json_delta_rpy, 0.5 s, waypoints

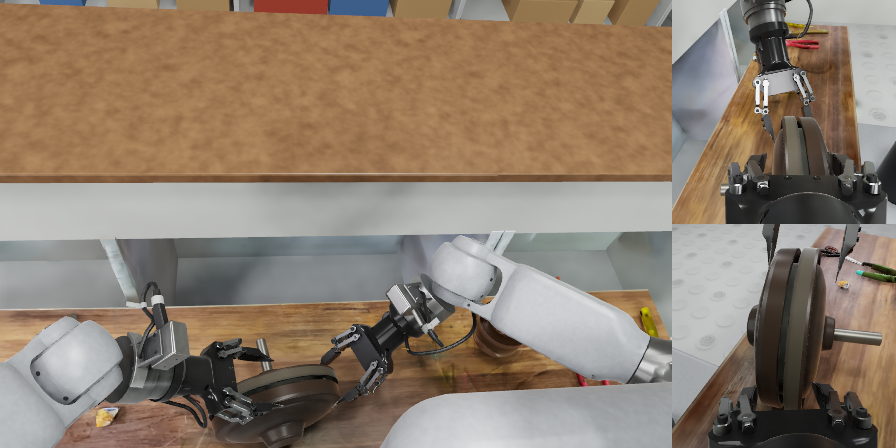R 294 105 106, -31 63 -71, 89 45 0, 59. L 274 195 196, 13 -73 -67, -98 -18 0, 68. Camera -9 203 996, 57 -12 -81, -8 -99 10

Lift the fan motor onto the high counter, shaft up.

{"right": {"position": {"x": -0.4, "y": 0.0, "z": 0.2}, "rotation": {"roll": 0.1, "pitch": -0.1, "yaw": 0.2}, "grip": 0.20}, "left": {"position": {"x": 1.7, "y": 1.7, "z": 1.2}, "rotation": {"roll": 0.1, "pitch": 0.0, "yaw": 0.0}, "grip": 0.96}}
